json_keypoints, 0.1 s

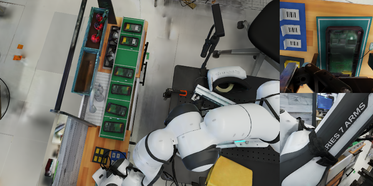R 592 390 21, 17 2 -98, -15 99 0, 87. Camera 455 201 1291, 5 -24 -97, -98 -19 0
{"arm": {"points": [571.8, 387.5, 139.7, 600.2, 337.5, 21.6, 584.7, 443.0, 21.3]}}

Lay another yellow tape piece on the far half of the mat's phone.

{"arm": {"points": [571.0, 385.7, 157.3, 599.1, 335.4, 39.3, 584.0, 440.9, 38.9]}}
